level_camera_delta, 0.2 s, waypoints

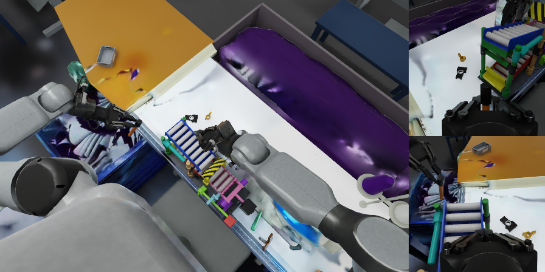R -34 909 346, -53 72 45, 70 8 71, 3. L -255 937 393, 74 68 2, 3 0 -100, 20. Camera 1086, 0 94 34, 100 0 0

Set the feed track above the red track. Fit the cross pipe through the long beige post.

R501507499501500499497 L500500500500500500480
